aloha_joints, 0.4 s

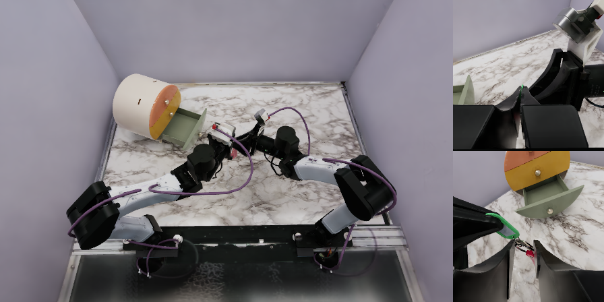R joints 33 89 37 49 -29 18, 308 5 190, 47 88 -5, 82 -46 -34, 29. L joints -56 73 38 34 -25 1, 292 19 251, 87 -49 -1, -49 -87 -1, 2. Camera -173 44 954, 50 -1 -87, -2 -100 0
[-0.970, 1.281, 0.663, 0.601, -0.444, 0.010, 0.03, 0.579, 1.560, 0.646, 0.863, -0.503, 0.317, 0.33]

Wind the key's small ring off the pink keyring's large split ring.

[-0.970, 1.281, 0.663, 0.600, -0.443, 0.010, 0.00, 0.629, 1.511, 0.622, 0.833, -0.451, -0.029, 0.22]
